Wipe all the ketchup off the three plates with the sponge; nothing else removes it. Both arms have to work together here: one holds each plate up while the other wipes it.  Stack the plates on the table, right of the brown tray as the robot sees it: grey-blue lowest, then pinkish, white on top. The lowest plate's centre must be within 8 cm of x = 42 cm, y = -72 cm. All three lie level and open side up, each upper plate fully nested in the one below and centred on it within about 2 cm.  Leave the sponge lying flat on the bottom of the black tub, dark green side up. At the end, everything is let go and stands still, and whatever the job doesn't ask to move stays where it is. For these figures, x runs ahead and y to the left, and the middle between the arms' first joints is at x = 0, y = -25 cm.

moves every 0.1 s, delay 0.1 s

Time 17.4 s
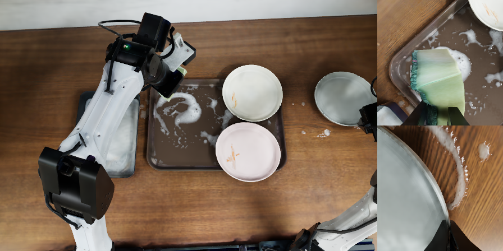C569 R626715336493596528531529410003 L490679351528592529575498434017

R496511500501500505498
R497509500501500505498
R498508501501500505498
R498508501501500505498
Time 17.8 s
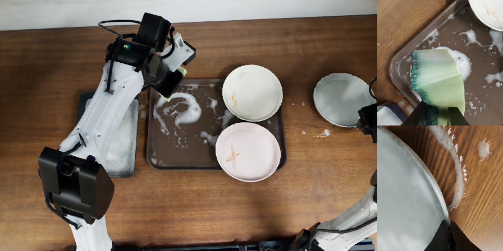C569 R626716335492595529531530410003 L490679351528592529575498434017

R498507501501500504498
R499504501
R499502501
hold
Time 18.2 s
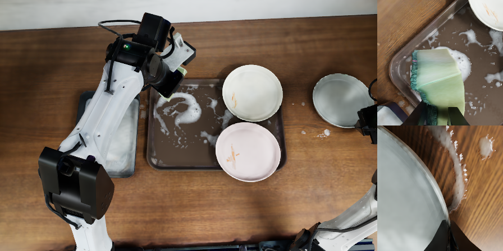C569 R625718335489595529530532410003 L490679351528592529575498434017

hold
hold
hold
R501501499499500500530
R500501499499500500530
